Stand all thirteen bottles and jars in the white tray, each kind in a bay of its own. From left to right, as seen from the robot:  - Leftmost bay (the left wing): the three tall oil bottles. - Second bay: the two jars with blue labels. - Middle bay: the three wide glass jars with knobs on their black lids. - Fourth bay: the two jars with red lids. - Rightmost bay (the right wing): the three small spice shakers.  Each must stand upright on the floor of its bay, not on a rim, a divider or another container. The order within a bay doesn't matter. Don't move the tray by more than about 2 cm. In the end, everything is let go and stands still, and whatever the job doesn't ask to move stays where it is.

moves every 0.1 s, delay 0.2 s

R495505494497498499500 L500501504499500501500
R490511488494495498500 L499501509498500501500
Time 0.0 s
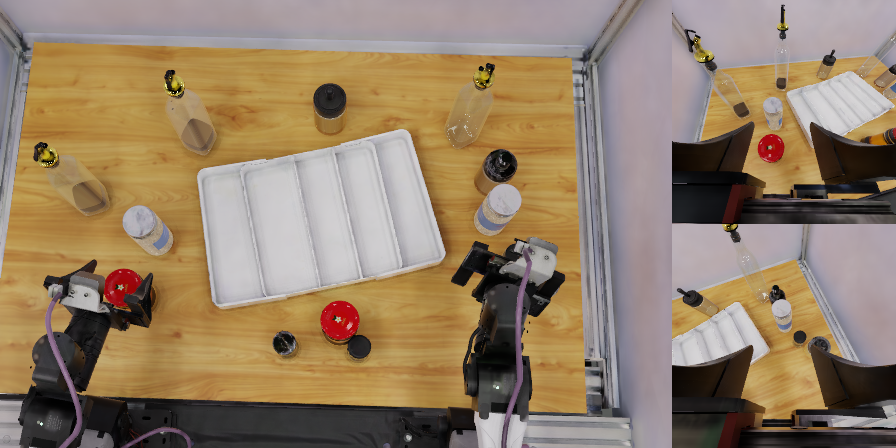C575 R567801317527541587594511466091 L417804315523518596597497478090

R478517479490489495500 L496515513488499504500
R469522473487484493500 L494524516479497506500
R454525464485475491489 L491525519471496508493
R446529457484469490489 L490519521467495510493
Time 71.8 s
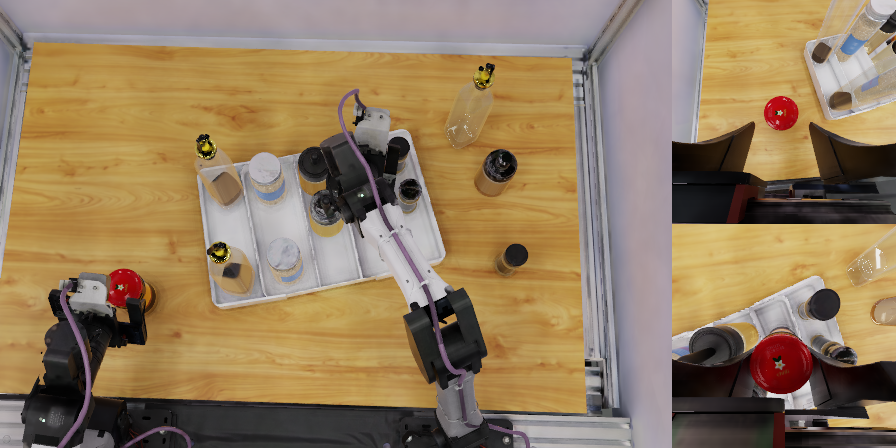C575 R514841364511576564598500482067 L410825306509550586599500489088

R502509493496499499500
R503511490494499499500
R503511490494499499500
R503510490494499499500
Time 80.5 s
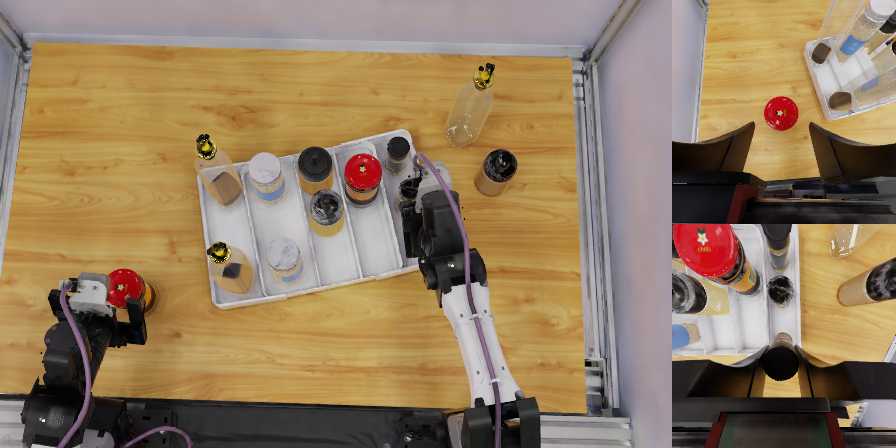C575 R539833336488578561598502517040 L410825306509550586599500489088

R498493506503500501490
R497494505
R497494505
R498494505
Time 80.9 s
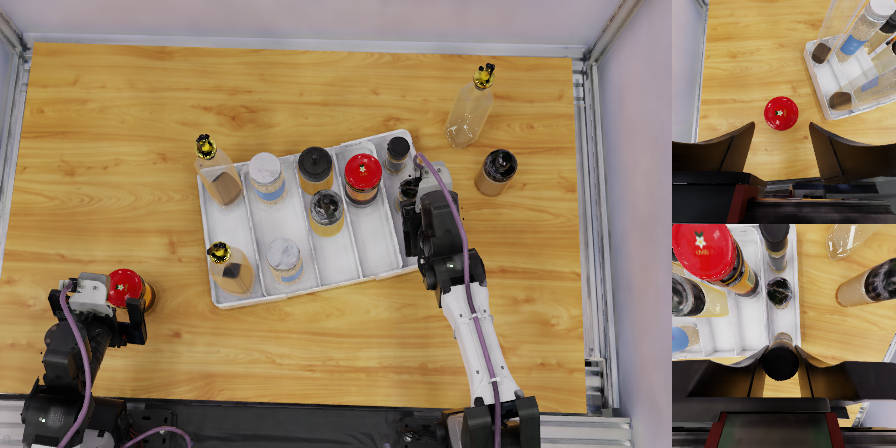C575 R539833337489578562599501516040 L410825306509550586599500489088

R498494504
R498495503
R498495503
R499496502
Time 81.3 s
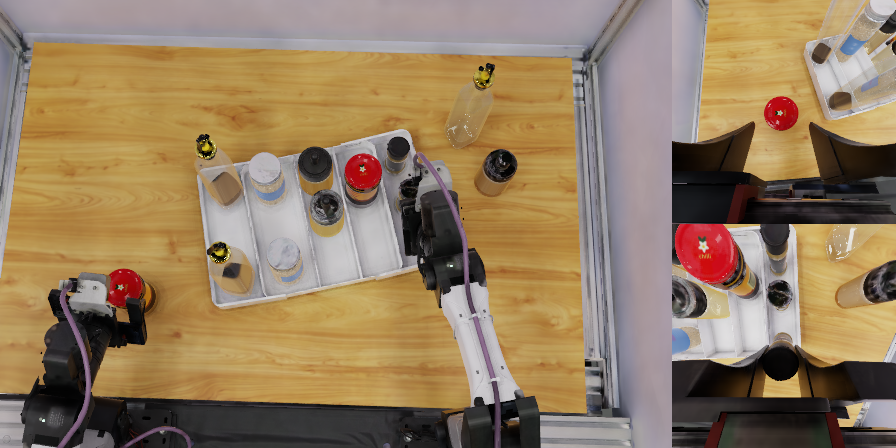C575 R539833337488577563599502516040 L410825306509550586599500489088

R499496502
R499496502
R499496502
R499496502
R499496502
R500497501
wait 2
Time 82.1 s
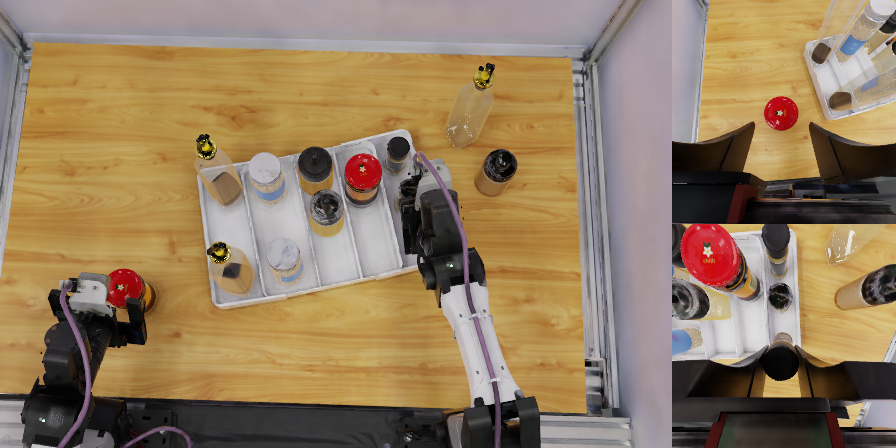C575 R539832338488576563599502516040 L410825306509550586599500489088

hold
R502507499 L501501506502501500500
R503513499500501500490 L502501512505501500500
R505524499 L503512518505502499500
R506535497 L504526521504502499500
R506543494 L504540519
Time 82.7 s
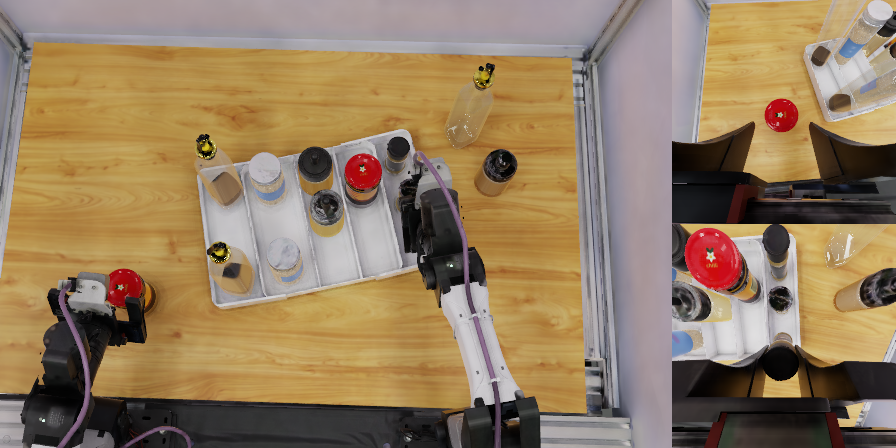C575 R539831339488575565599502516040 L410823307510547588599500489088

R506544494497501499490 L505541517
R504537496 L503535513500501501500
R502530496 L502531509499500501500
R501523497 L501526506
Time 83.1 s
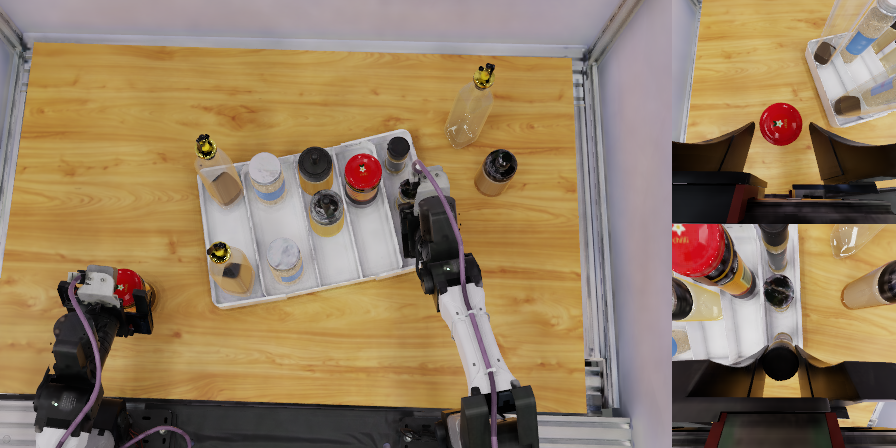C575 R539841338488576564599502516040 L411834312510548587599499489088

R501520497 L499524504498499501500
R501519496 L499519503
R502519494 L499515502
R502517492 L499513501
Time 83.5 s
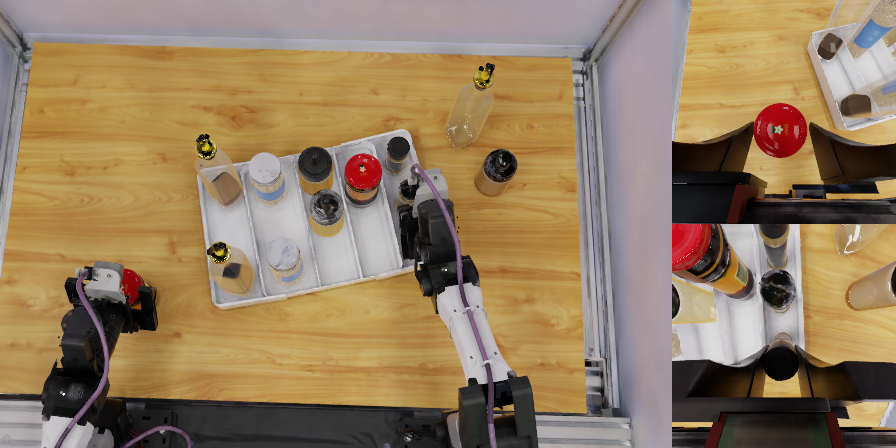C575 R539844339488575565599502516040 L411840313510549586599499489088

R503516492 L499512499
R503515491497500499490 L500512498
R503515491497500499490 L500513498
R503516490496500499490 L499513497
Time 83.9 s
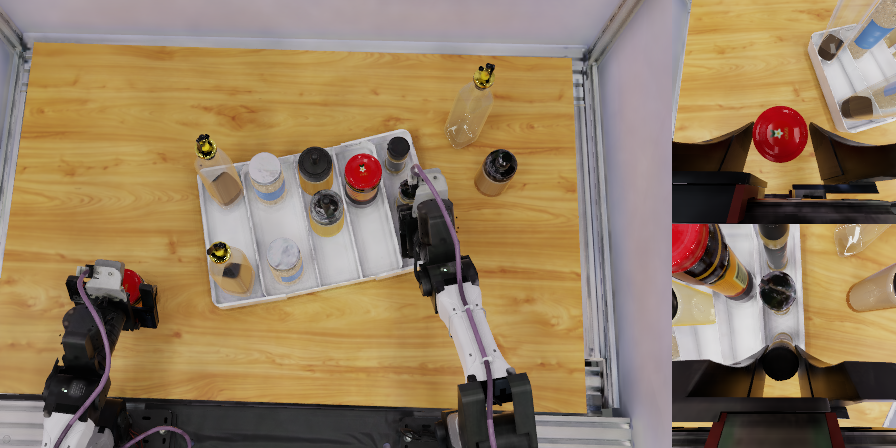C575 R539845339488574566599502516040 L411840314510549587599499489088

R503513491497500499490 L499511498
R502508495498500499518 L499506499499500501466
R501504497499500499518 L499501500500500500466
R501504496498500499516 L499500500501500500476
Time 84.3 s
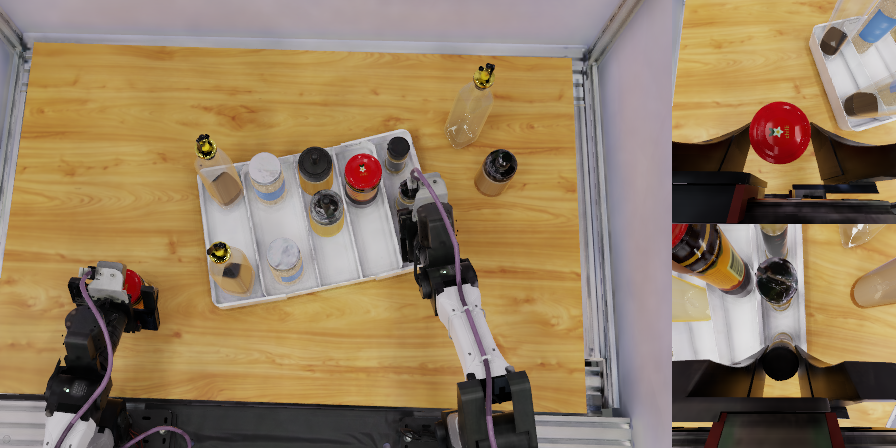C575 R539848338488575565599502516041 L411843314510550586599499489083

R502504496 L500500500500500500488
R502503497 L501500500500501500488
R502503497 L501500500500500500488
R501503497
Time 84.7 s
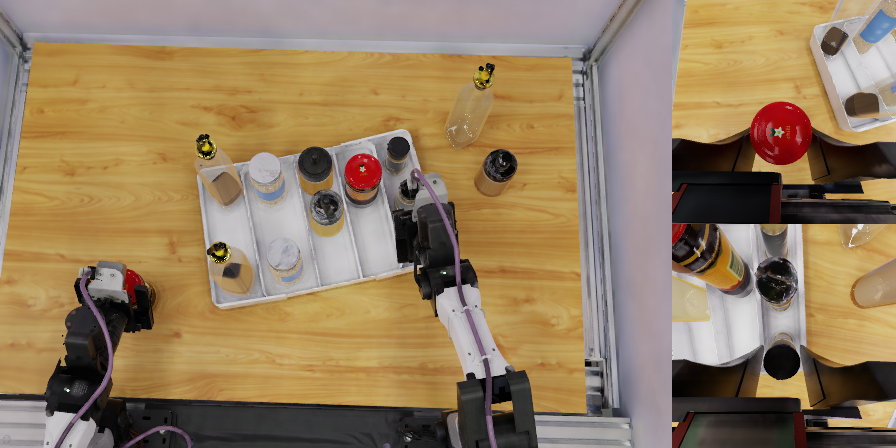C575 R539848338488575565599502516057 L411843314510550586599499489067

R503495494 L500476506506499499490
R505487491497501499500 L498452513512497498490
R506475485497501499500 L498446511512496498490
R506460482498500499500 L497443510511495498490
R506447485502501500500 L501438508513494497490
R506443487503502500500 L506436506514492496490
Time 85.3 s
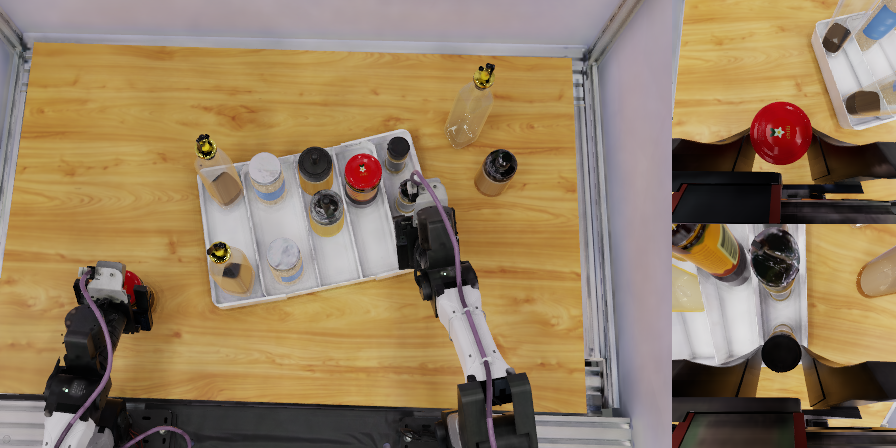C575 R540849333489579560599502516057 L410843313508553585600500490067

R514445486502505500500 L515434500514492494490
R523448484501507499500 L519433496514492493490
R543443487502515499520 L524433493513492492490
R558437491505520500520 L527433491512491491490
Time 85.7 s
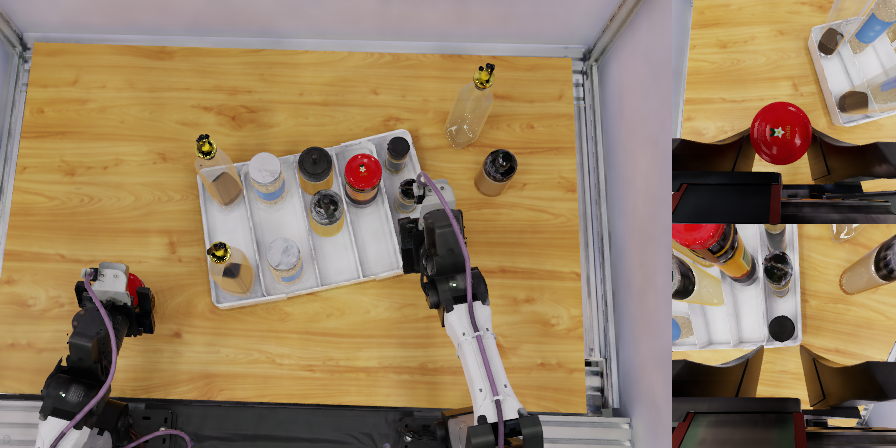C575 R541834330489578562599502515057 L414836310507553584600502490067

R573439501507527499528 L533434490512492490490
R580445509508530499515 L536434490511492489490
R577456517509527499510 L546434489510494489490
R573464524511523499500 L555432488509495488490
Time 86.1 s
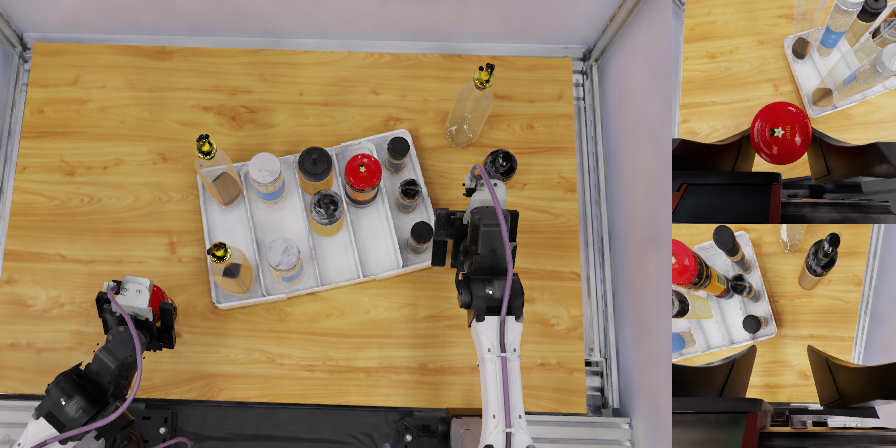C575 R559818329504575566600501493085 L427826304514551585598501483067

R557481519506516500500 L567431490510498487490
R545490515504510500500 L575432492509499486490
R529491512503505500500 L581437501509498485490
R520489511504502500500 L585436509509497484490
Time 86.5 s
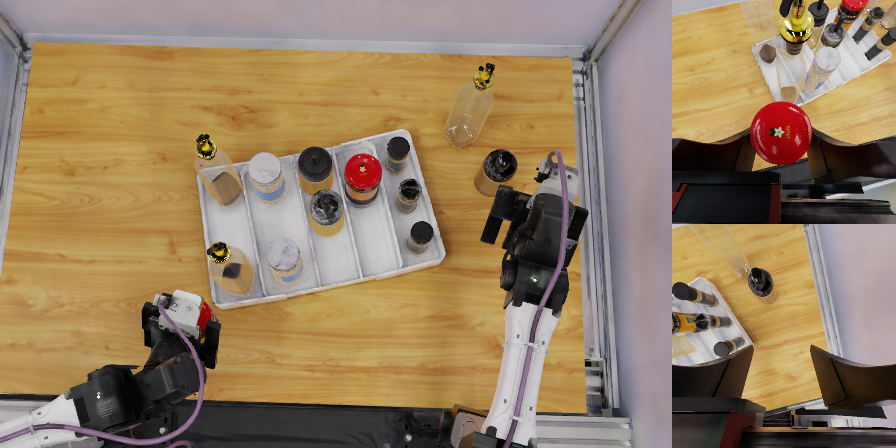C575 R581813333521573565595501469090 L449815296524552582596502471067

R511484511506500499500 L585443524509495485490
R506482510506499499500 L585447534509494486490
R504481509506498499500 L581456544508493488490
R503481509506498499500 L578463551507493490490
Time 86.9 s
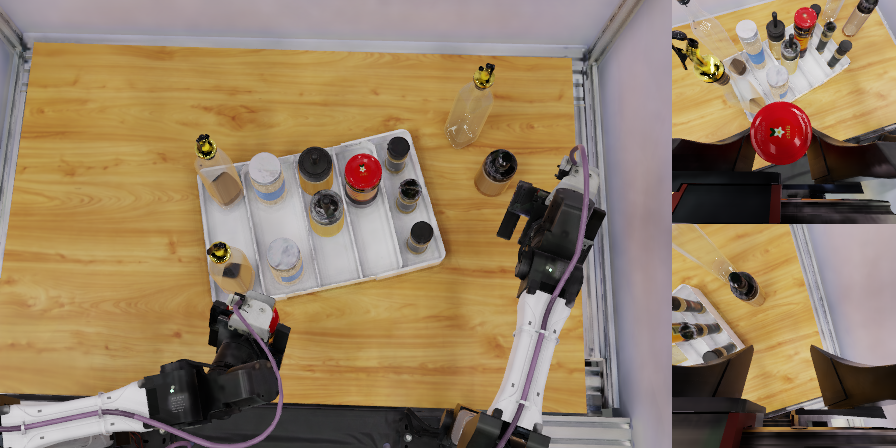C575 R587815333524574562593501463090 L476809296528552581594501466067

R503483509506498499500 L569473561505492492490
R503484508505499499500 L563479565504492493490
R503486507505499499500 L553486568503493496490
R502490505504499499500 L544489569503493498490
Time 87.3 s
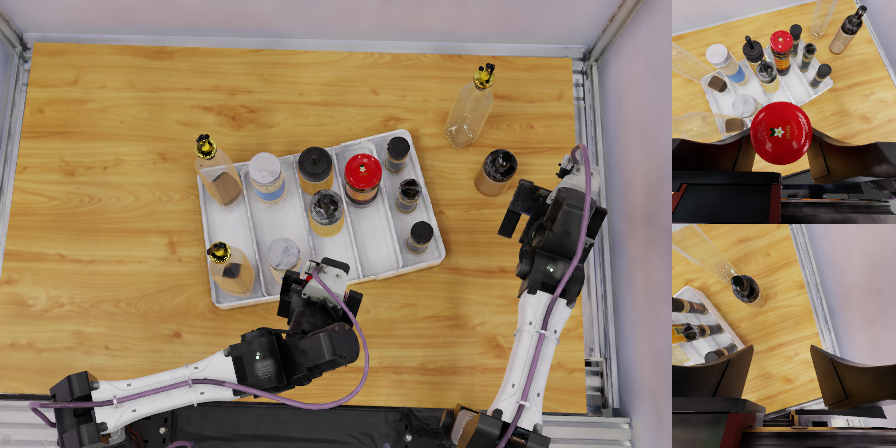C575 R587813334524573564593501464090 L501811309524552582596503470067

R501496502 L533488566503495498490
L524485562504495497490
L516481552505496495490
L512477545506497494490
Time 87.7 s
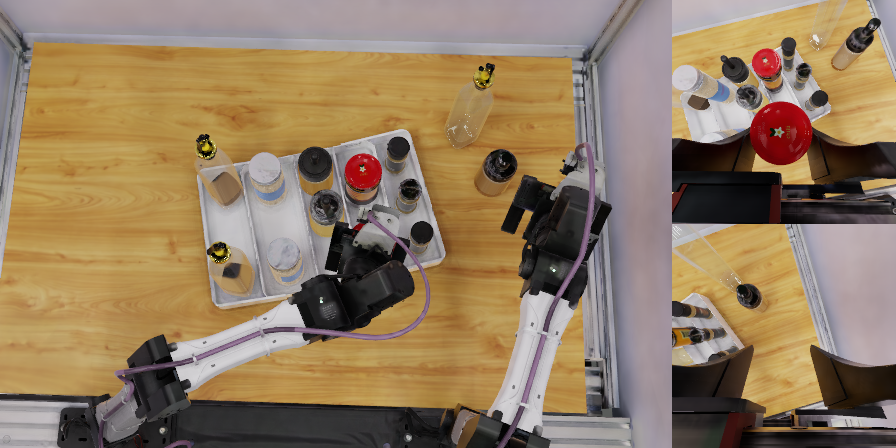C575 R588811336523571567594502465090 L516820330517556581597506476067

L507471532507498493490
L505466524507499492490
L503460516507499492490
L504455513508498490490
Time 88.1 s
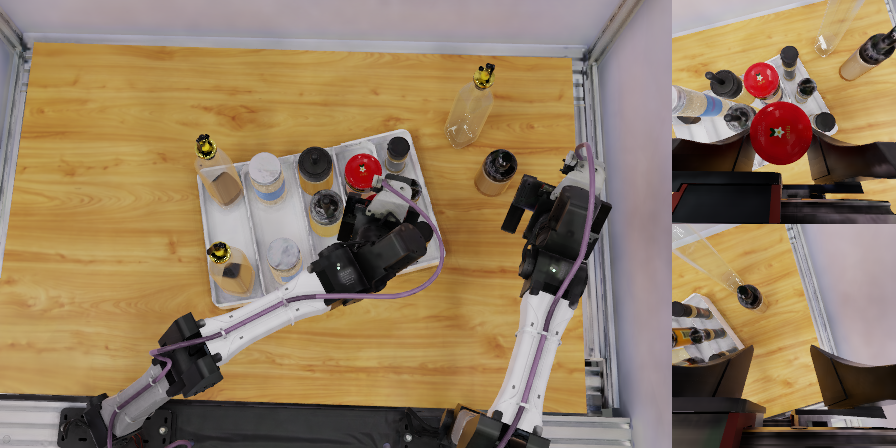C575 R588810336523570567594502465090 L520827342514558581597508478067

L504453511508498490490
L502455510508497490490
L502455510508497491490
L502455510508497491490
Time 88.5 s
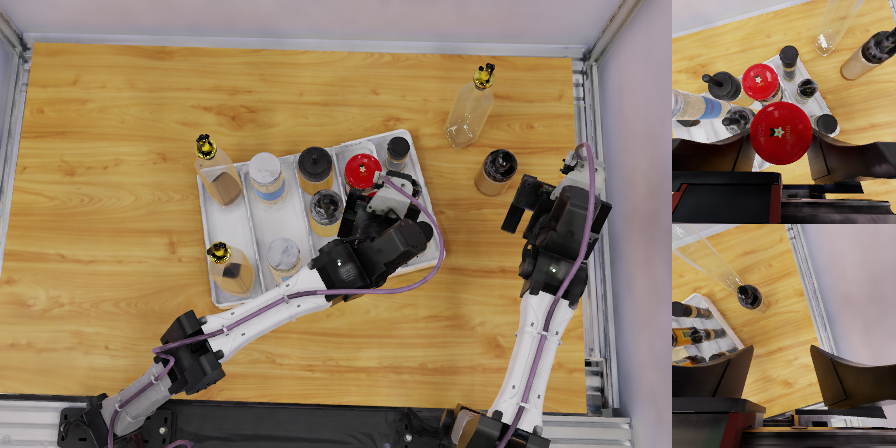C575 R588810336523570567594502465090 L520828343515558580597508476067

L501457510508497491490
L499468508507497494490
L496479506505497496490
R500502500 L496482504504498497490
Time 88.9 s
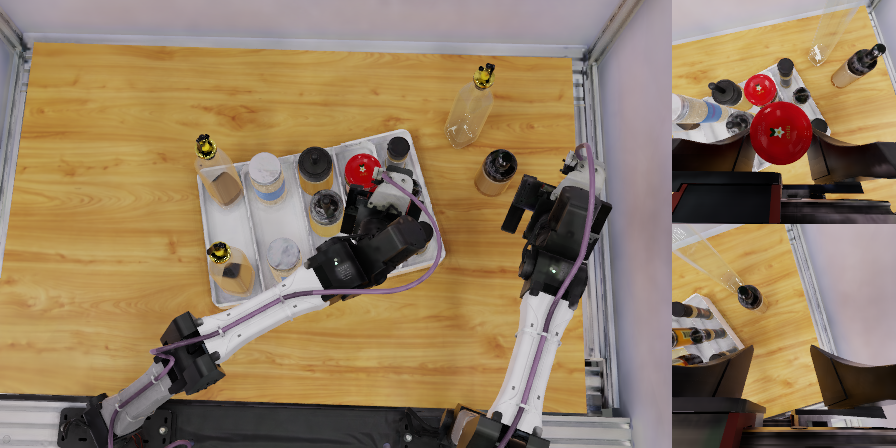C575 R588810336524570567594502465090 L522822344518555582597503477067

R500503500 L497483503503498497490
R500503500 L498484501503499497490
R500503500 L499485500502499497490
R500502500 L500486499502500497490
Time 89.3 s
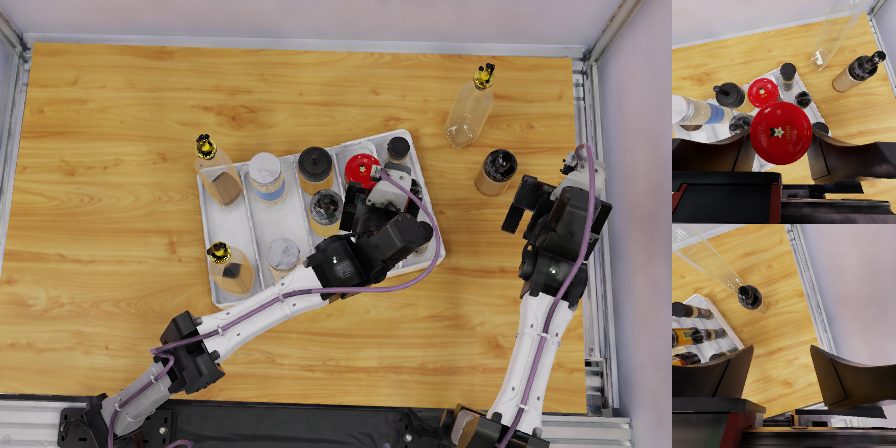C575 R588810336524570567594502465090 L521821345516553583598504479067

L500489499
L501494499
L501501499
L501507499
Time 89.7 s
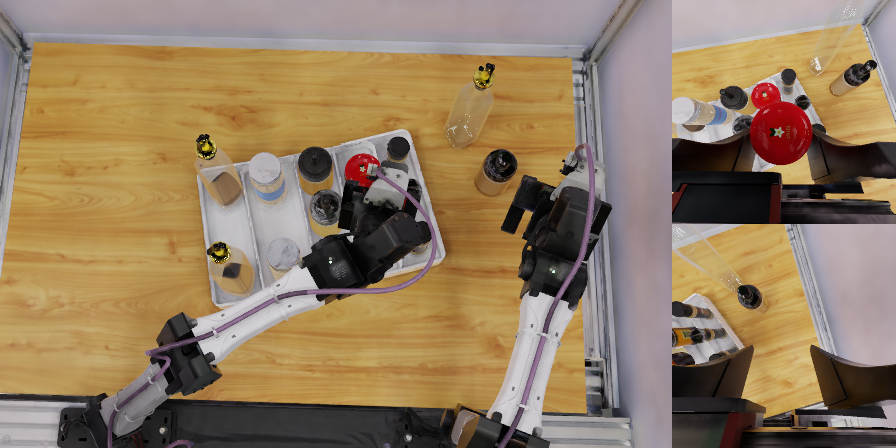C575 R588810336524570567594502465090 L521816346517551585598502479067

L501510498
L501510498
R497506506501500500500 L502516499
R494511512502499499500 L503523500
R490509522508496498500 L504533500
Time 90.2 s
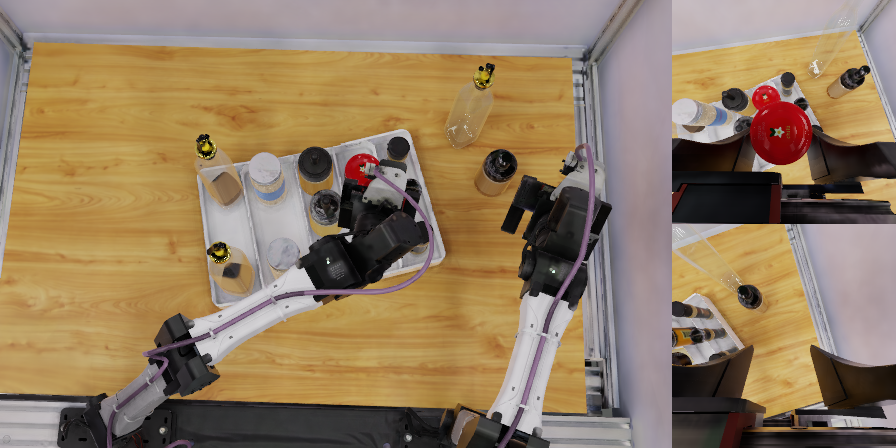C575 R588810336524570567594502465090 L521815346518550585598500480067

R486503532514494497500 L505539500500500500490
R484499539521491495500 L504541500
R483496543526490493500 L502539501500500498490
R482500541527490493500 L502531501501500498490
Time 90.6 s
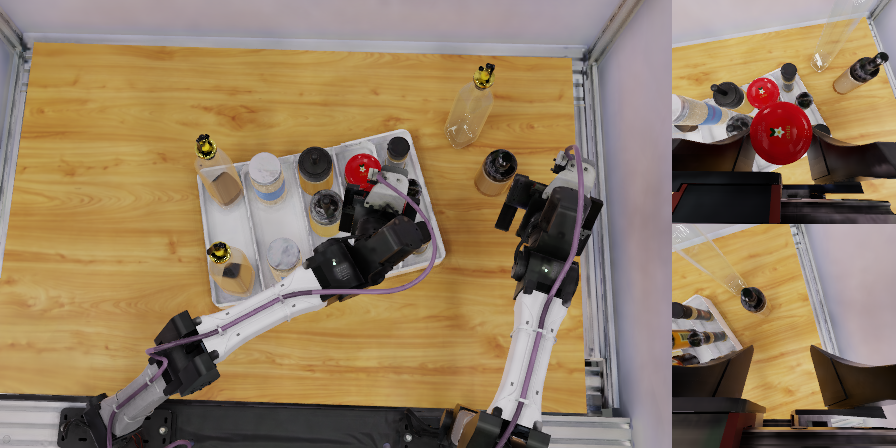C575 R586815340522566571595502469090 L521826346516552584598503479067

R481498540528490493500 L503526502501500497490
R482496536526493494500 L503522500
R485496533523495494500 L501520499
R487496530518497495500 L502514499
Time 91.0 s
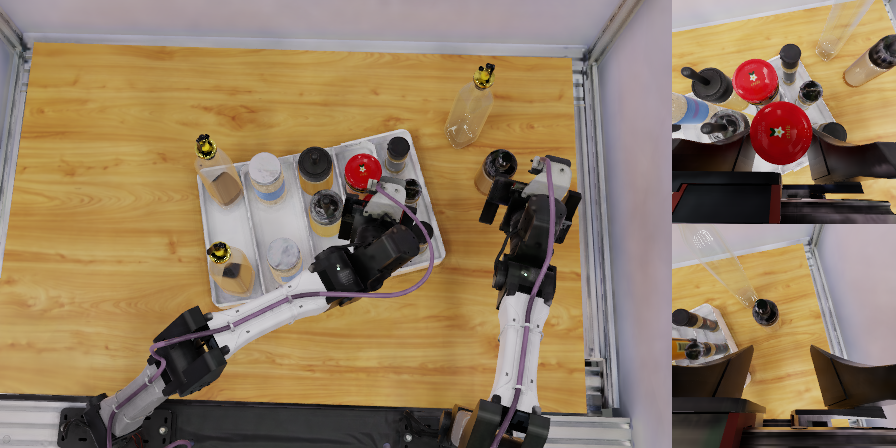C575 R581823348519552583597503477090 L520837346516552584598504479067

R490500528513498497500 L503511500501500497490
R493501523510499498500 L503510500
R495500518508500498500 L502510499
R496498511505500499500 L501506499
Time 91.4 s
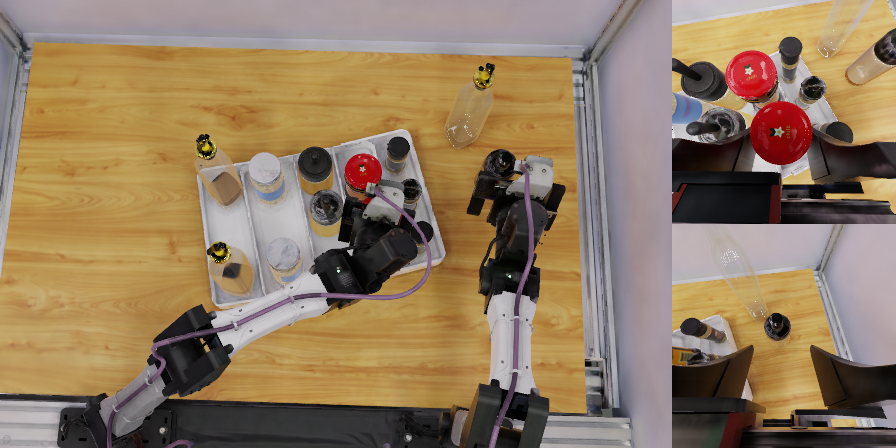C575 R577825355515539591598502482090 L521841346516551584598503479067

R497497508504501499500 L501505499
R498497505 L500506499
R498499504 L499506498
R498501503 L499507498
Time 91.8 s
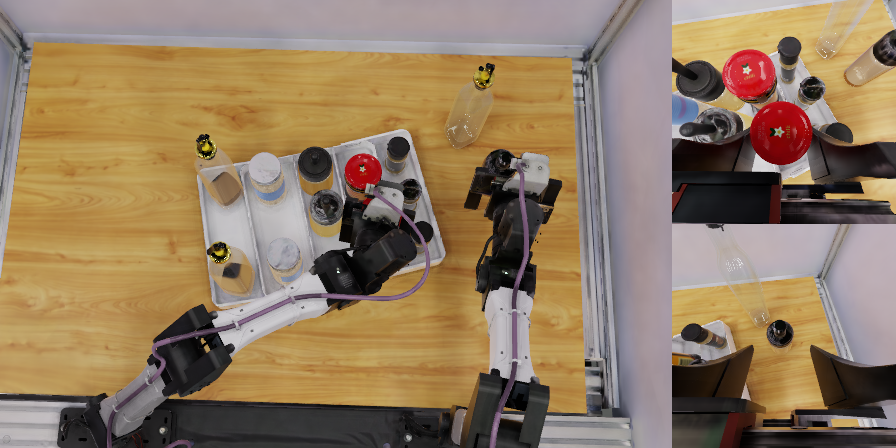C575 R576825358515535593599502483090 L521841346517550585598501479067

R498502503 L498506498
R499503502 L499504499499500501518
R499503501 L500502500499500500518
L500501500499500500515
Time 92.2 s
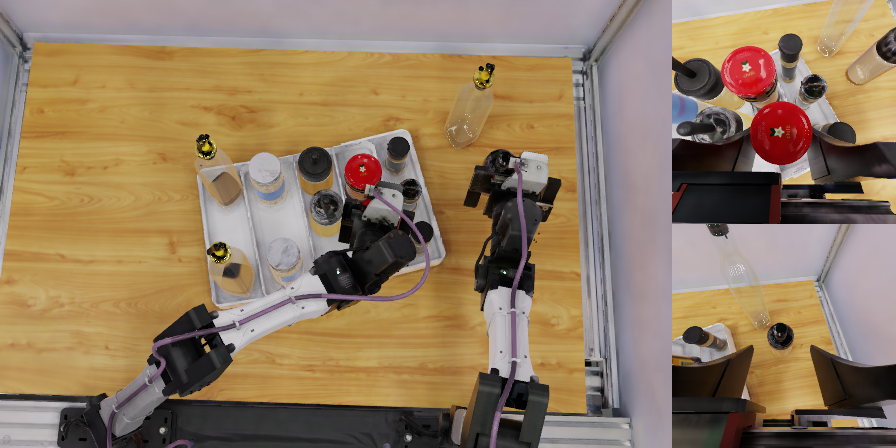C575 R576824359516533593599501483090 L521842346517550585598502480067

L499510497497502503500
L498520495495502505500
L498524494495502506500
L498523494495502506500
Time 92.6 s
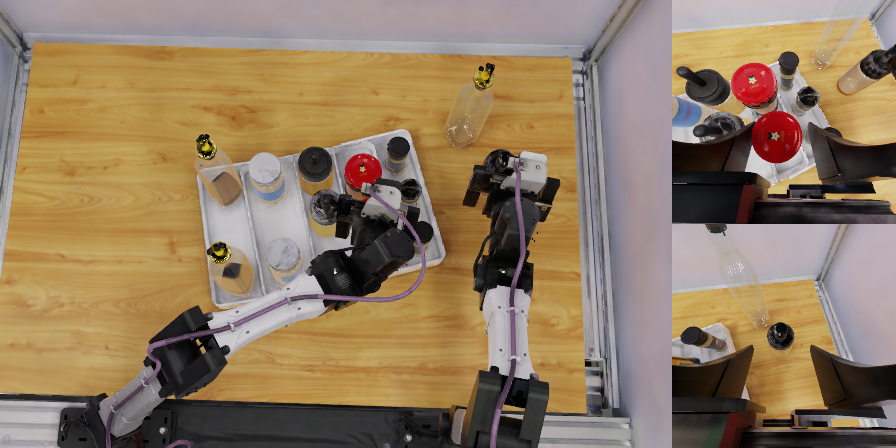C575 R576825359516534593598501482090 L522836347518546587598497481083

L498522495495502506500
L499520496496502505500
L500508494498501503500
L500494491500499502500
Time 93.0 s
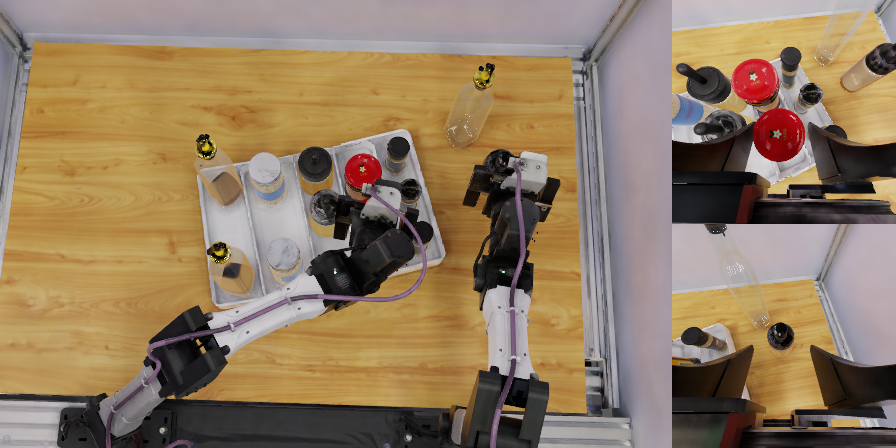C575 R576825359516534593598502482090 L521838346517548586598500481083

L497476488
L496463484501498499500
L497454482502498497500
L497445482503498495500
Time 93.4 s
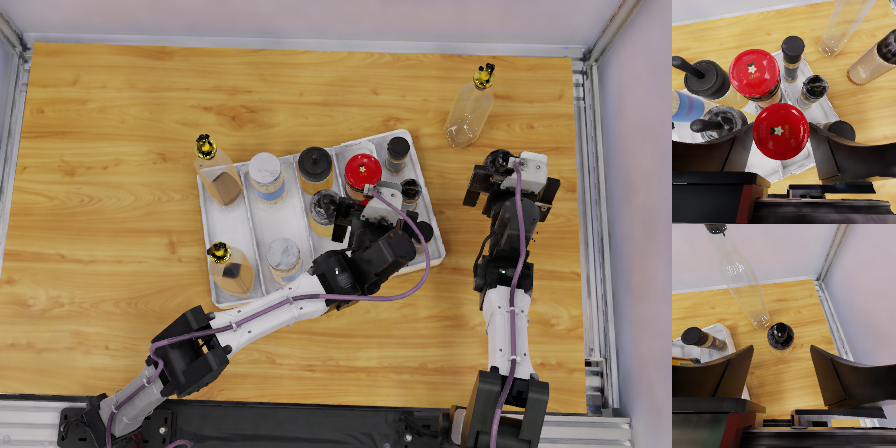C575 R576825359516534593598502482090 L520840345515551584598504480083

L495445480503500495500
L492450478503503496500
L490451465503511495500
L489454452503518495500
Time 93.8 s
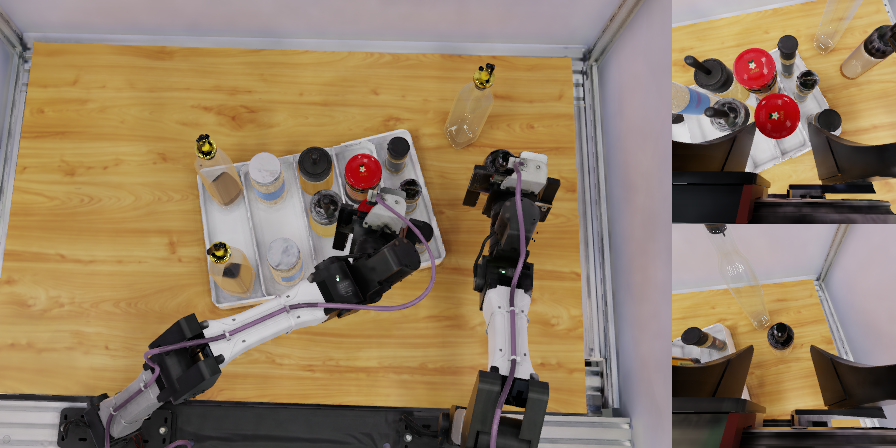C575 R576825359516534593598502482090 L520833339517553583598503478083

L480457434502530497500
L476454424502538496500
L461460424502545496506
L451466429502548496506
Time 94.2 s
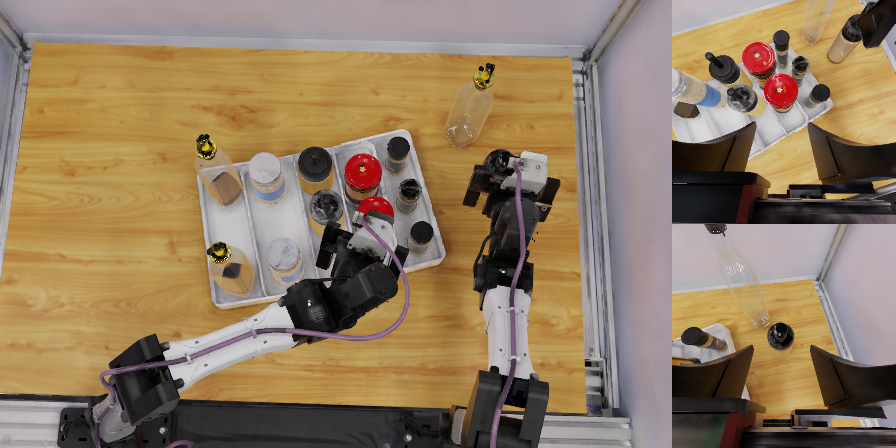C575 R576825359516534593598502482090 L513824325530554578593503462083

L441480431502548497506
L437492430501548500500
L439498430501543500500
L443499429502539500500
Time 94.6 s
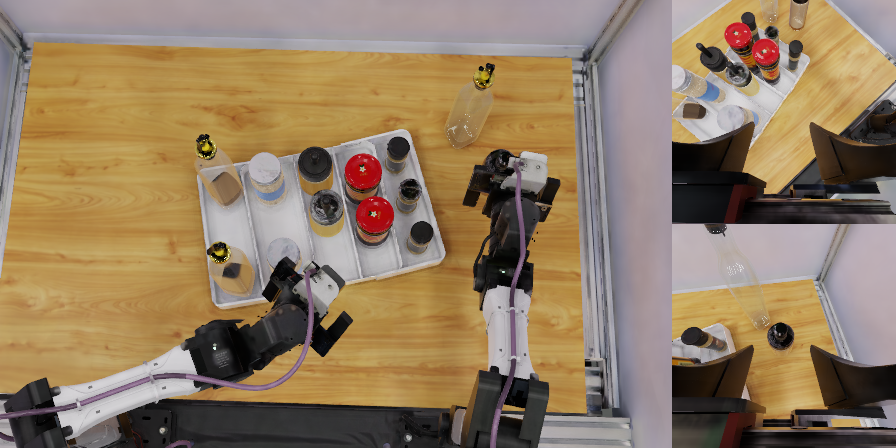C575 R576825359516534593598502482090 L494815301561554558569500427090

L452501433502531500500
L457504439501524500500
L469507451501516501500
L477511461500511502500
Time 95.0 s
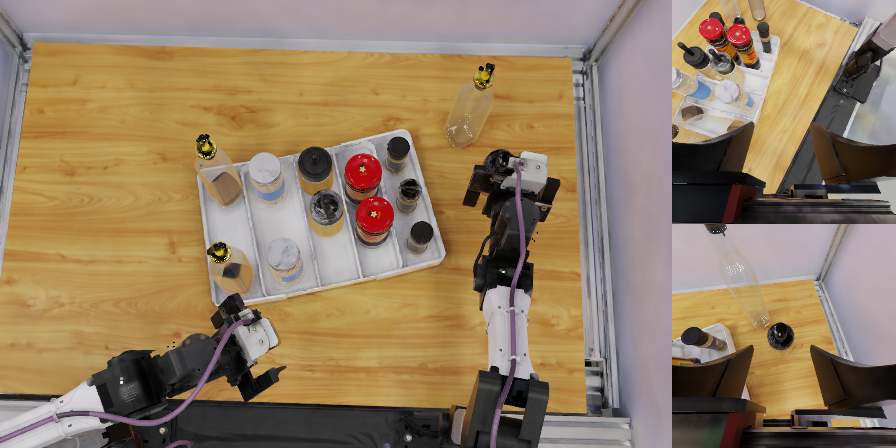C575 R576825359516534593598502482090 L475810283578550537543500410090

L485513473500507503500
L489514481499505503500
L492513490500502503500
L495512496
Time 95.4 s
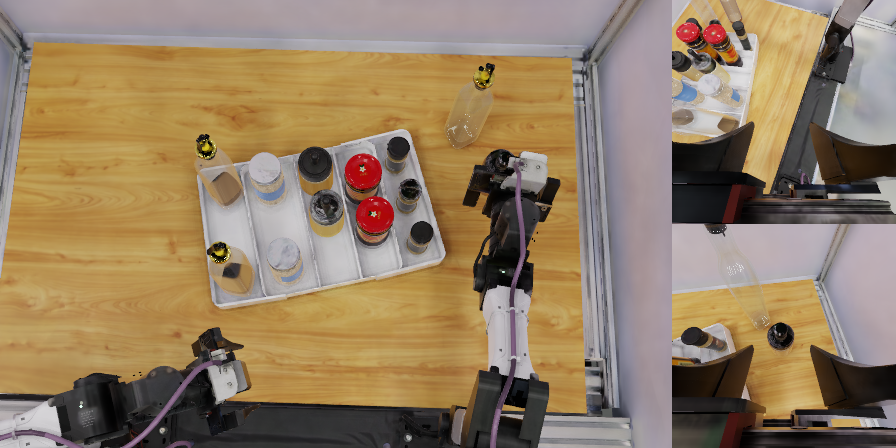C575 R576825359516534593598502482090 L469809270584548526529500404090

L498511498
L499510500
L500510500
L500509500
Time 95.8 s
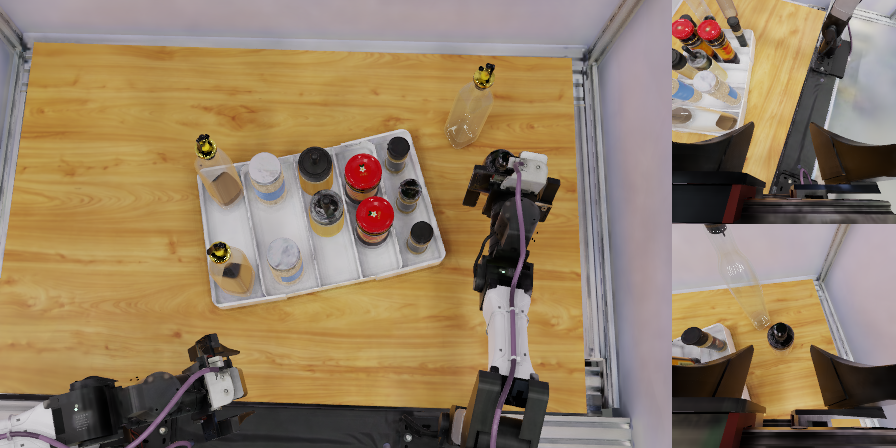C575 R576825359516534593598502482090 L467809269583549525528501404090

L501507500
hold
L502497500
L502496500
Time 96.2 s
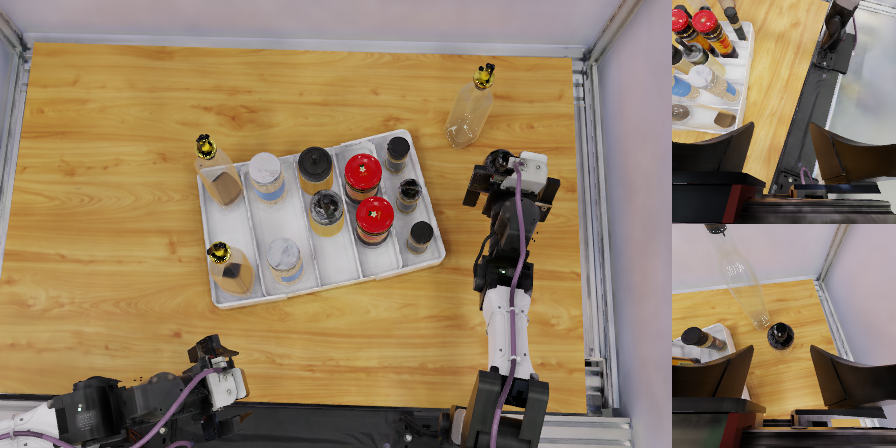C575 R576825359516534593598502482090 L466813269582552525528501404090

L502496500
L502498500
hold
hold
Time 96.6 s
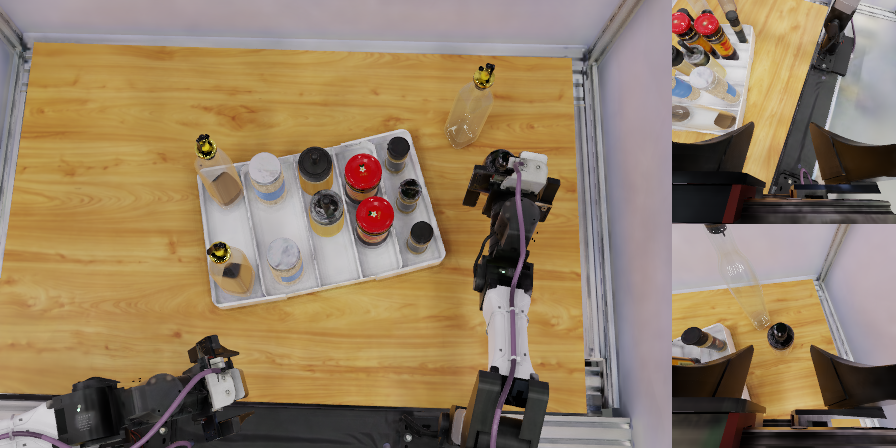C575 R576825359516534593598502482090 L467812269583550525528501404090

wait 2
R501501503
R501503506502500500500
R501511513
R500518520503500500500
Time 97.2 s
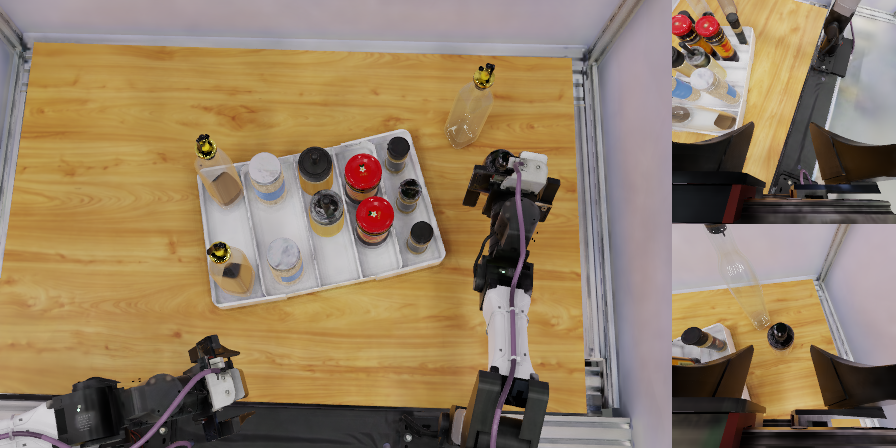C575 R576825359516534593598502482090 L467811269583550525528501404090

R501525523503500500500
R501525524504500499500
R504516526507501499500
R505507528509501499500
